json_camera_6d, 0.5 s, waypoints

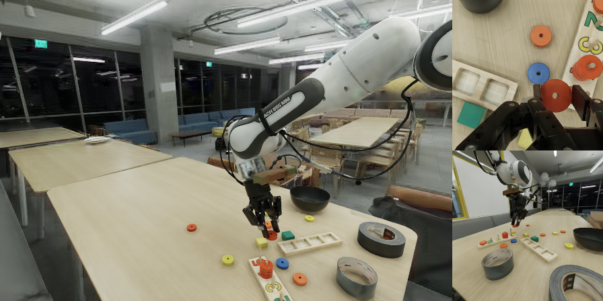R 133 241 654, 29 95 -13, -82 17 -54, 36. Camera 500, -2 -97 -25
{"arm": {"position": [0.133, 0.241, 0.654], "rotation": [0.493, -0.262, -0.830, -0.821, 0.175, -0.543], "gripper": 0.036}}

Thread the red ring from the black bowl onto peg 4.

{"arm": {"position": [0.111, 0.260, 0.599], "rotation": [0.374, -0.234, -0.898, -0.904, 0.126, -0.409], "gripper": 0.001}}
